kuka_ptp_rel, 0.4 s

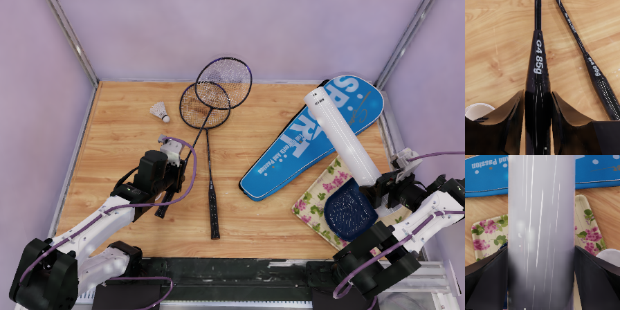R joints -57 65 54 -77 -65 -88, 208 -370 201, 77 47 -43, 52 -86 -1, 64. L joints -25 60 28 -6 -2 -5, 273 183 101, 72 -30 -62, -34 -94 5, 26. Camera -162 14 982, 50 0 -86, 1 -100 1

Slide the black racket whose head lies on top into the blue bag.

R: GRIP(43.2)
L: PTP_REL {A1 1.68, A2 11.27, A3 3.08, A4 3.40, A5 5.01, A6 7.30}
L: GRIP(0.0)
